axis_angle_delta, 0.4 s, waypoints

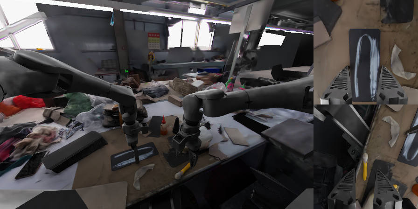R 128 -126 79, -1 0 -100, 77 64 -1, 77. L 229 158 8, -1 -1 -100, -92 -40 2, 119. Base. Camera -239 23 587, 90 -1 -45, -1 -100 0

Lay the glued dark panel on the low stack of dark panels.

right position: -0.1 0.0 -0.1; rotation: 0.09 0.99 0.14 0.5; gripper: 7.7
left position: 0.1 0.0 0.2; rotation: -0.87 -0.19 0.44 0.2; gripper: 8.4
base: -0.1 0.0 0.0
